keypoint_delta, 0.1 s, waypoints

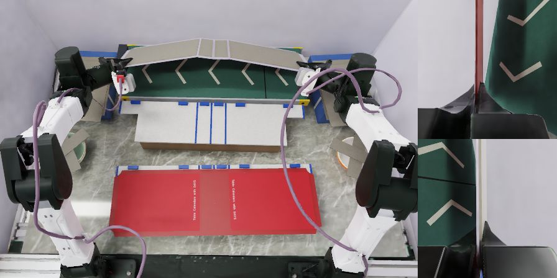R 267 724 563, -75 22 62, 17 -84 51, 2. L -234 722 575, 79 21 57, 15 84 -52, 2. Camera 914, 0 91 41, 100 0 0

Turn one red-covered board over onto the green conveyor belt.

R508515497507498510501503501 L492519498494500509499504499
